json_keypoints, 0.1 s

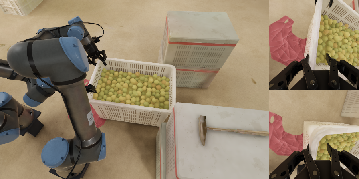R 538 20 280, -1 -47 -88, 52 -76 39, 57. L 336 -75 285, 50 -10 -86, 52 -76 39, 57. Camera 42 -585 1073, 48 32 -82, 56 -83 0
{"right": {"points": [539.2, 75.7, 385.7, 517.9, 48.8, 264.5, 557.5, -9.5, 294.7]}, "left": {"points": [275.9, -63.2, 388.2, 355.8, -104.3, 299.9, 315.9, -46.1, 269.9]}}

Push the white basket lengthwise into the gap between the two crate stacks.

{"right": {"points": [543.0, 68.5, 392.4, 522.8, 40.9, 271.2, 561.9, -17.1, 302.0]}, "left": {"points": [277.0, -66.1, 394.0, 357.7, -108.4, 307.0, 318.6, -50.7, 276.1]}}
